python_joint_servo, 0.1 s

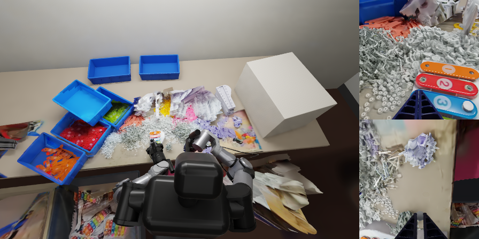R joints -46 -28 42 -100 -49 84 54, 363 -5 84, 12 26 -96, -99 -6 -14, 9. L joints -15 25 -51 -88 -54 74 -13, 435 241 45, 86 41 -30, 43 -90 0, 3. Camera -49 38 1284, 48 0 -88, 4 -100 2
right.servo_j([-0.802, -0.489, 0.725, -1.740, -0.852, 1.466, 0.935])
right.gripper.move(0.009)
left.servo_j([-0.265, 0.431, -0.897, -1.537, -0.946, 1.292, -0.235])
left.gripper.move(0.003)

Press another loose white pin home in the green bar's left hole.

right.servo_j([-0.829, -0.497, 0.744, -1.742, -0.881, 1.422, 0.792])
right.gripper.move(0.000)
left.servo_j([-0.256, 0.450, -0.889, -1.595, -0.929, 1.308, -0.199])
left.gripper.move(0.018)
